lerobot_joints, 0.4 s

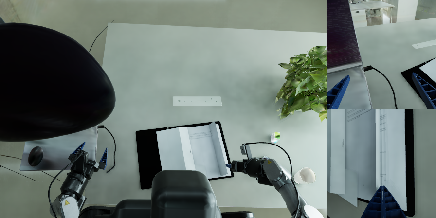R joints -7 -70 28 -83 66 -46 64, 323 -324 55, 28 54 -79, 15 -84 -52, 0. L joints 29 11 28 -132 -98 -45 -34, 342 320 255, 94 -23 -25, -24 -97 -2, 101. Camera -1 25 1364, 44 -1 -90, 2 -100 2
{"right_j1.pos": -7.4, "right_j2.pos": -70.1, "right_j3.pos": 27.5, "right_j4.pos": -82.7, "right_j5.pos": 66.2, "right_j6.pos": -45.7, "right_j7.pos": 63.9, "right_grip.pos": 0, "left_j1.pos": 29.2, "left_j2.pos": 10.6, "left_j3.pos": 28.2, "left_j4.pos": -131.7, "left_j5.pos": -97.8, "left_j6.pos": -45.2, "left_j7.pos": -34.5, "left_grip.pos": 100}

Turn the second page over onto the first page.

{"right_j1.pos": -11.8, "right_j2.pos": -55.9, "right_j3.pos": 21.4, "right_j4.pos": -54.0, "right_j5.pos": 52.2, "right_j6.pos": -65.1, "right_j7.pos": 42.4, "right_grip.pos": 0, "left_j1.pos": 29.2, "left_j2.pos": 10.6, "left_j3.pos": 28.2, "left_j4.pos": -131.7, "left_j5.pos": -97.8, "left_j6.pos": -45.2, "left_j7.pos": -34.5, "left_grip.pos": 100}
